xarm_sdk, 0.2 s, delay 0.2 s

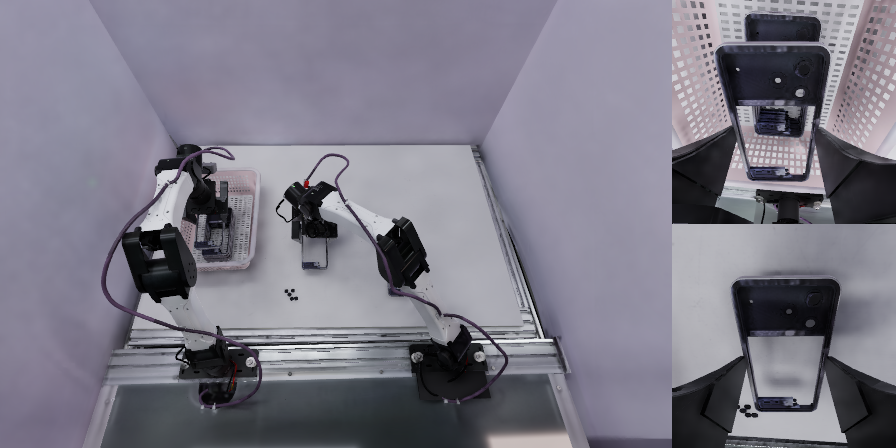R 348 53 55, 29 5 -96, 2 -100 -4, 80. L 382 357 128, 25 6 -97, 10 -99 -4, 80. Camera -158 5 961, 52 -2 -85, -3 -100 1
right.set_servo_cartesian([347.7, 53.0, 54.6, -177.3, -16.8, 0.2])
right.set_gripper_position(746)
left.set_servo_cartesian([381.8, 356.6, 128.4, -177.6, -14.8, 5.0])
left.set_gripper_position(744)

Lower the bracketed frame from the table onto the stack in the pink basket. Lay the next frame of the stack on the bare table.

right.set_servo_cartesian([341.9, 55.5, 39.5, -179.7, -14.8, -0.2])
right.set_gripper_position(614)
left.set_servo_cartesian([396.8, 359.5, 93.7, -179.5, -14.6, 2.9])
left.set_gripper_position(615)
